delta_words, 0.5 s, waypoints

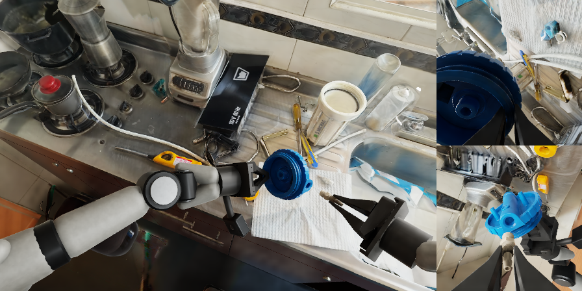R 214 466 134, -57 46 68, -58 36 -73, 11. L 96 539 215, 80 52 31, -59 75 28, 8. Camera 706, -1 88 48, 100 1 0

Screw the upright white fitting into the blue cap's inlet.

R left 1 down 5 away 2 tipaway 0 close 11 L right 0 tipaway 0 close 8
